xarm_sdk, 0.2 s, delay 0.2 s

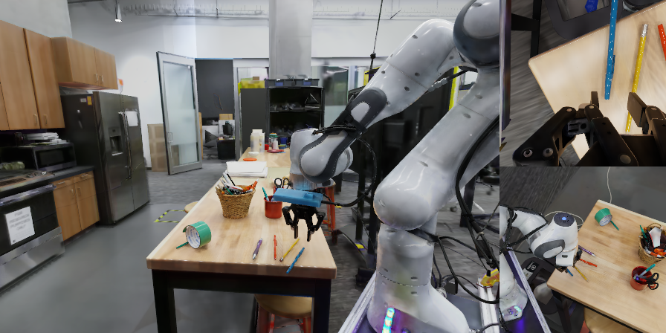R 280 -51 60, -1 0 -100, 99 15 -1, 36. Camera -63 636 440, 62 -76 -19, -78 -63 -1
arm.set_servo_cartesian([279.8, -51.3, 59.5, -179.6, 0.1, 98.8])
arm.set_gripper_position(361)

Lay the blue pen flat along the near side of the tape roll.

arm.set_servo_cartesian([279.3, -48.0, 45.6, -179.7, 0.3, 99.1])
